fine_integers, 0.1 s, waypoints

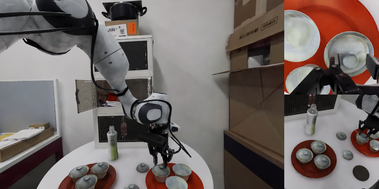R 574 -241 84, 1 1 -100, 32 95 1, 46. Camera 25 -382 459, 92 37 -6, 37 -93 -4
57400,-24084,8448,5009,30952,109,4565

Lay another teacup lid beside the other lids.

57453,-24284,8145,5184,30950,5,4538
